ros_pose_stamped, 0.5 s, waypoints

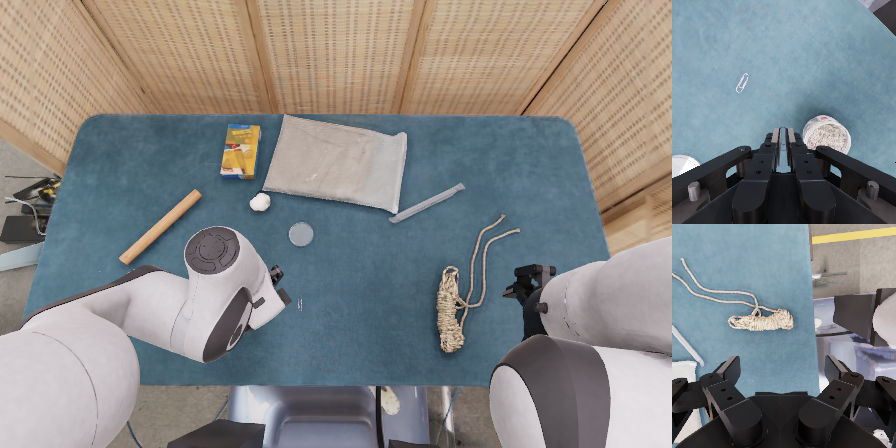R 332 -251 321, 1 1 -100, -100 1 -1, 85. L 376 166 78, -1 0 -100, -69 73 0, 7. Camera 258 -7 861, 35 4 -93, 11 -99 0
right_pose: {position: {x: 0.3319, y: -0.2512, z: 0.3206}, orientation: {x: -0.702, y: 0.712, z: -0.001, w: 0.007}}
right_gripper: {position: 0.0850}
left_pose: {position: {x: 0.3759, y: 0.1662, z: 0.0779}, orientation: {x: 0.370, y: -0.929, z: -0.001, w: 0.002}}
left_gripper: {position: 0.0067}

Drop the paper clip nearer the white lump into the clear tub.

left_pose: {position: {x: 0.3539, y: 0.2115, z: 0.0668}, orientation: {x: 0.363, y: -0.932, z: 0.000, w: 0.000}}
left_gripper: {position: 0.0003}
